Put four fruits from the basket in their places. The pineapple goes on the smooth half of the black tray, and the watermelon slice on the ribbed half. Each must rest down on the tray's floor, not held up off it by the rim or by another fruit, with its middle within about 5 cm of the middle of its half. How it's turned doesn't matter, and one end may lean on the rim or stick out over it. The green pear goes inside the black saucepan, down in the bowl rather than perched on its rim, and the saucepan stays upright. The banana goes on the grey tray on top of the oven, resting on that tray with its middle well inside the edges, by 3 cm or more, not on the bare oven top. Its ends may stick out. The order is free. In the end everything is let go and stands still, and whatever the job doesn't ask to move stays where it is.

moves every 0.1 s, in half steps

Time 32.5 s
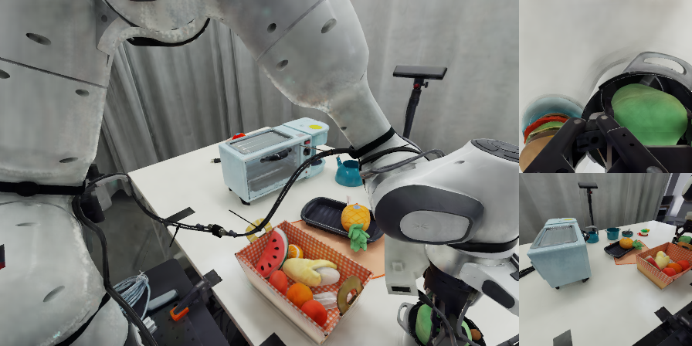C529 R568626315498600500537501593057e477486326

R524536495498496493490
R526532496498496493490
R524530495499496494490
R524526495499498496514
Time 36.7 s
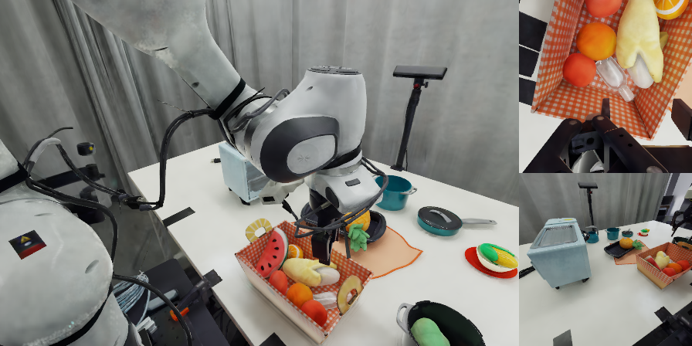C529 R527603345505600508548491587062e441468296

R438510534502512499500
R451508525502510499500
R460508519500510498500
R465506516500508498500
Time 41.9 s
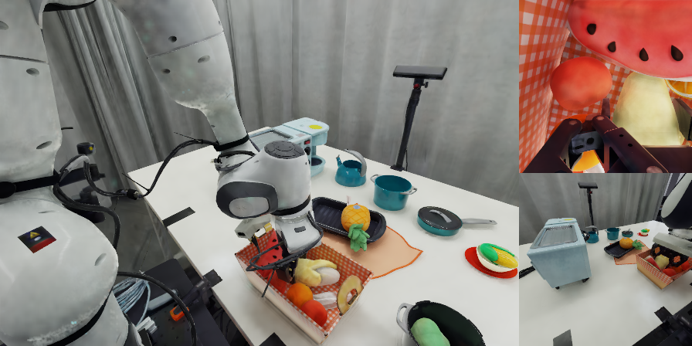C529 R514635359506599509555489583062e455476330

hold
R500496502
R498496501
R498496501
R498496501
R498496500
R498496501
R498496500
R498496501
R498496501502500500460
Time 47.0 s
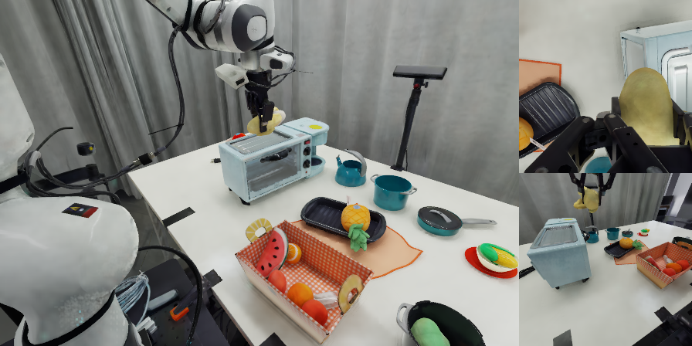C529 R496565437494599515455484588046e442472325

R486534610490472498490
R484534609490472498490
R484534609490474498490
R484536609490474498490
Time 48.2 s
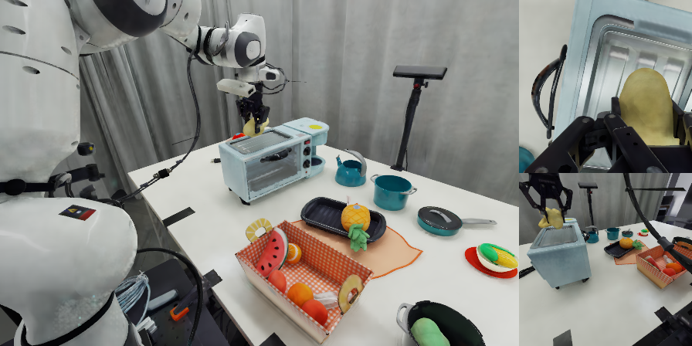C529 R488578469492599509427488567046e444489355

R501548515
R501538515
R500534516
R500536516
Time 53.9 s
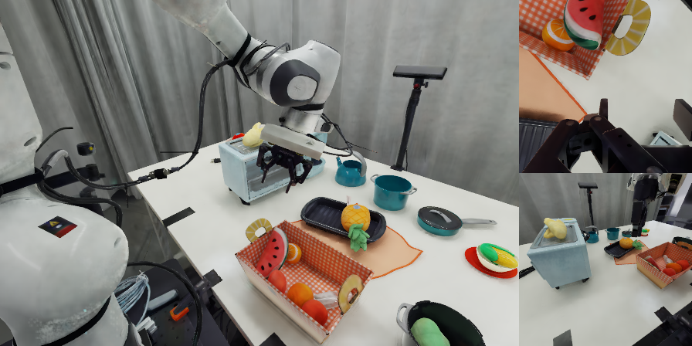C529 R504594394465594502411466530066e449472323

R513532421512488503500
R514530425510488502500
R514532425510488500500
R513530429510488500500
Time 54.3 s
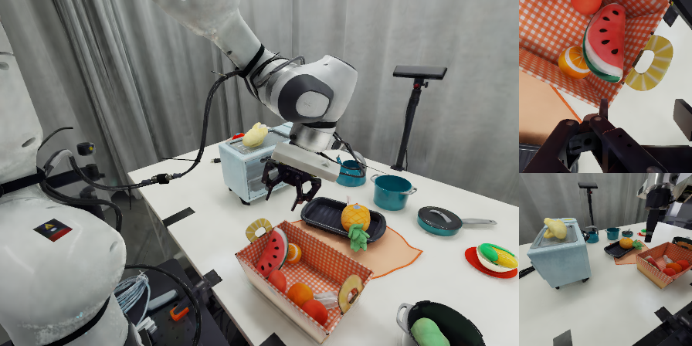C529 R506600381462592502410462523066e450472321

R514530435510490500500
R512524449508492500500
R512522460507492498500
R511520470507494498500
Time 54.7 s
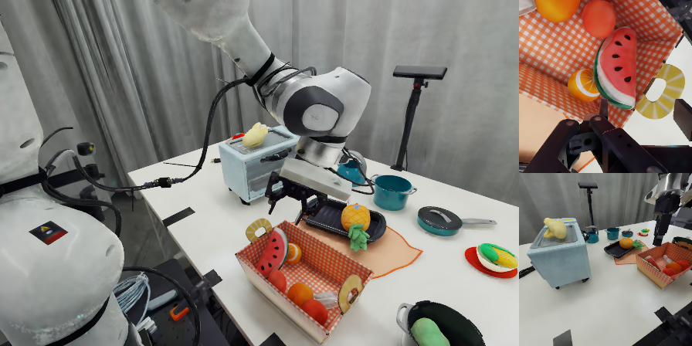C529 R507603373459591502411459519066e451472320

R510518474505494497500
R512518476505496497500
R513516480505496495500
R513516480505496495500
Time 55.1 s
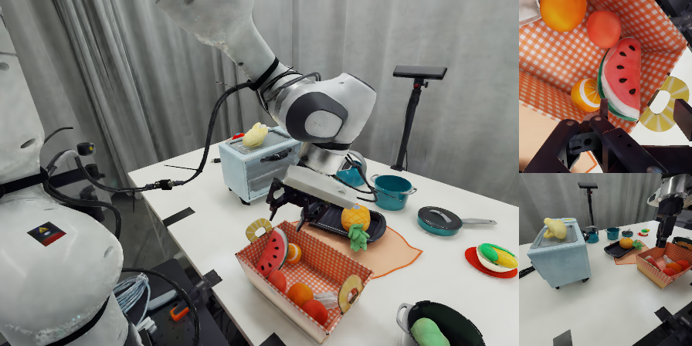C529 R507605369458591502411458516066e452472320

R512514482505496495500
R512514482503498495500
R514512485503498495500
R513510491503498495500
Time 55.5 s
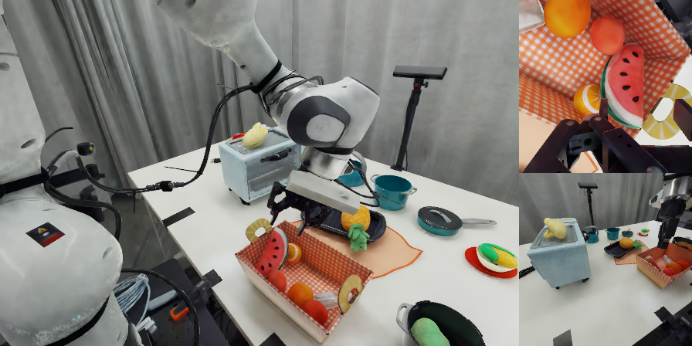C529 R507606367458591502411458515066e452472320

R512508495503498495500
R511508497503498495500
R511506498503500495500
R511506498503500495500
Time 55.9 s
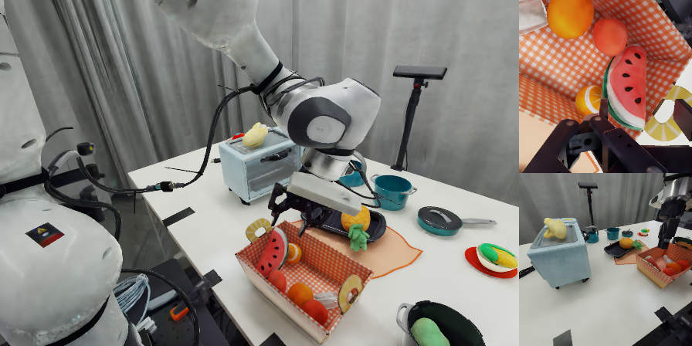C529 R508607367458591502410458515066e452472320

R506504499
R502502500
hold
R497498503
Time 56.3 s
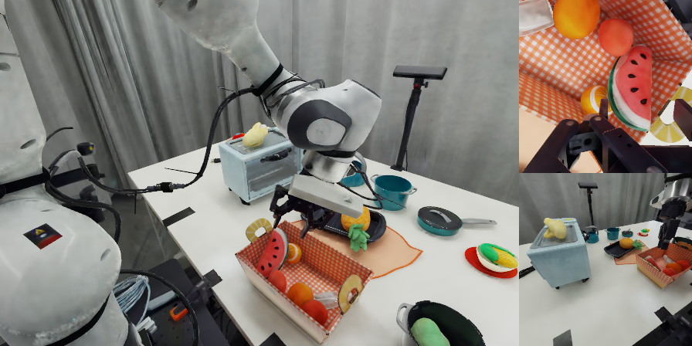C529 R509608366459591502410460514066e453472320

R497498503
R498496501
R498496500
hold
R498496500
R498496501
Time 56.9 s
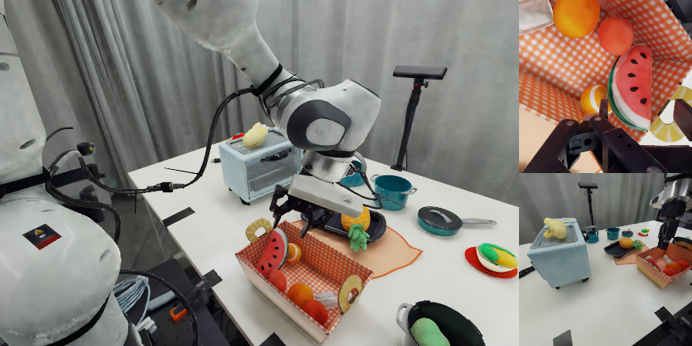C529 R509608366460591502410460514066e452472320

hold
hold
hold
hold
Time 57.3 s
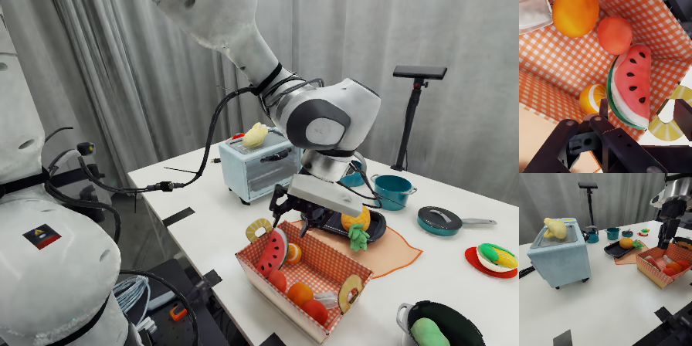C529 R509607367460591503410460514066e452472320

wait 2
R487528495
R474554490500498500500
R474554490
R472566489
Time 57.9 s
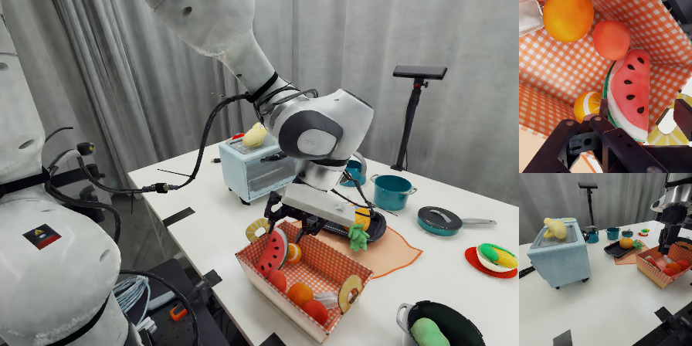C529 R505612365459591503410459514066e452472320

R477570492
R483564496
R486562497
R490556500
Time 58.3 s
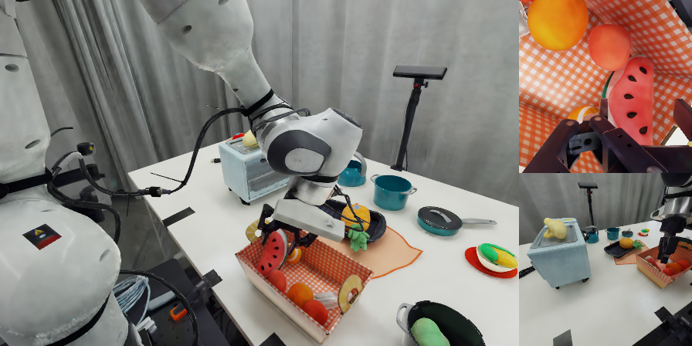C529 R501619365459591504410459514066e453473323

R491550502
R494546501
R498538501
R500534500
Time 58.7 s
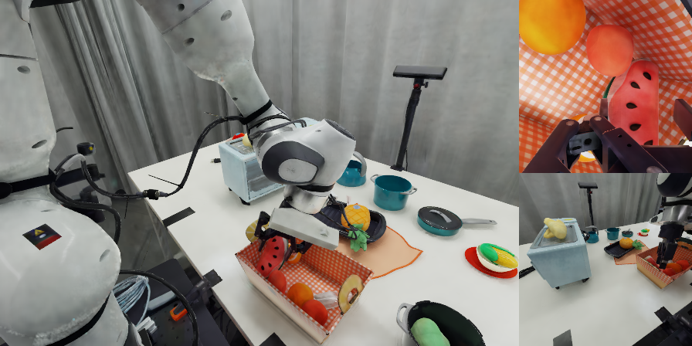C529 R499624365459591503410459514066e455475326

R500532500
R500532502
R500532502
R502528500
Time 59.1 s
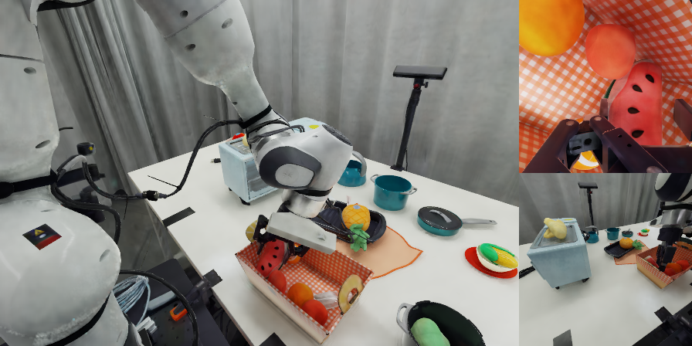C529 R498627365459591504410459514066e455475328

R502524500
R504518499
R506516499
R506514499
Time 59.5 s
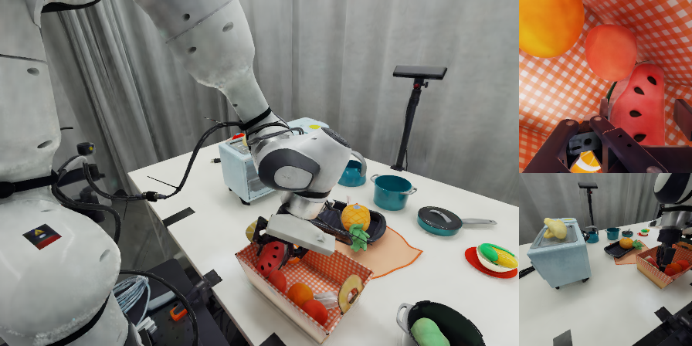C529 R497628365459591503410459514066e456476329

R506514499
R506512499
R506510501
R505506503
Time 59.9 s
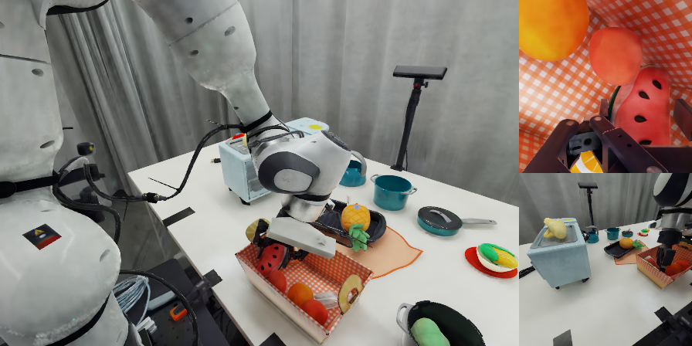C529 R498629364460591503410460513066e456477330

R505502505
R502498507
R501498504
R500498502
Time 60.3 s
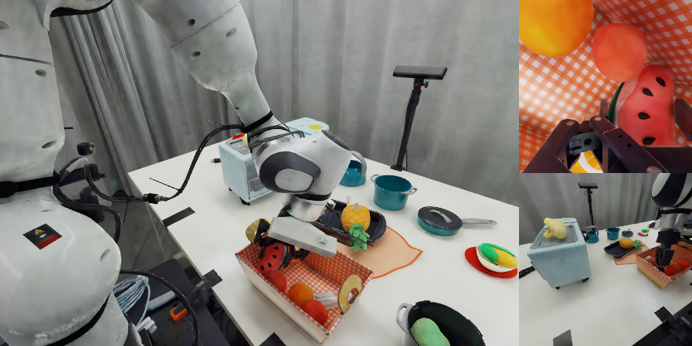C529 R498630365460592503409460513066e456477331

hold
R498498500498500501460
R498500500498500501460
R498500500498500501460
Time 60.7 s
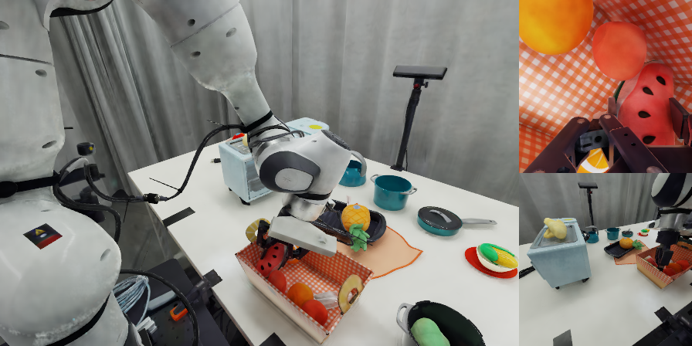C529 R498630365460592503409460512049e456477331

R499500498498500501460
R497500497498500501460
R497500497498500501460
R497500497498500501460
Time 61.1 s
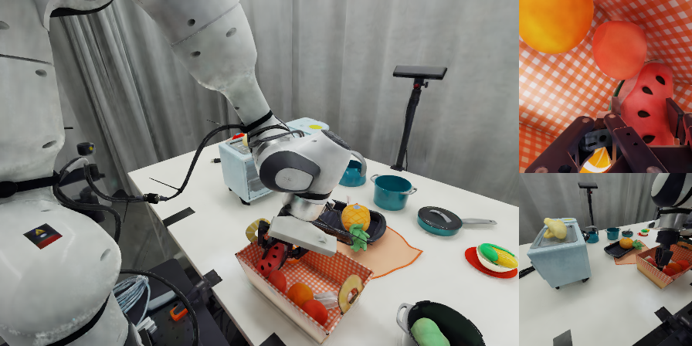C529 R498630365460592502409460512046e456477331

R497500497
R499500498
R499500496
R499500496
R499500496
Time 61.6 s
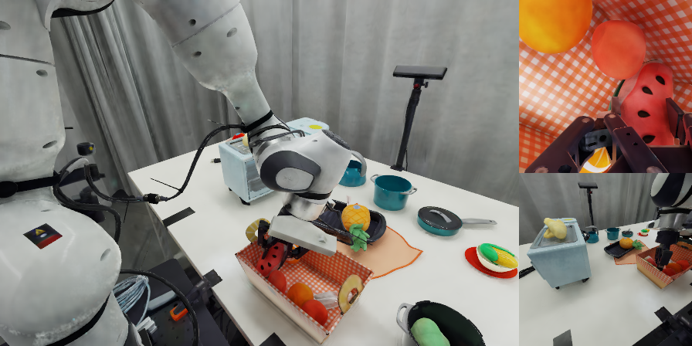C529 R498630365459591502409460513046e456477331

R499500496
R499500496
R499500496
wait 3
R502476499
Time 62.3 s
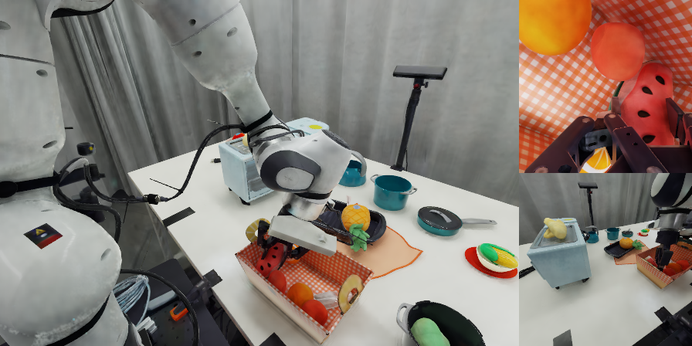C529 R498629365459591501410459513046e456477331

R505452497
R508412500
R511376507
R516346518509502498490
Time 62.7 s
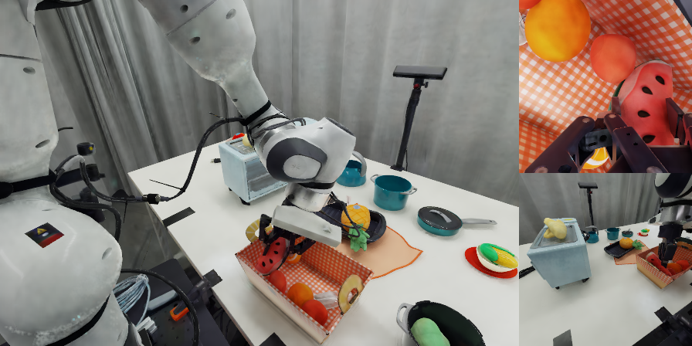C529 R500621363459591497410460513045e454475326

R519330525511504498490
R521352532514490493490
R522378536516476485490
R522416538515462481490
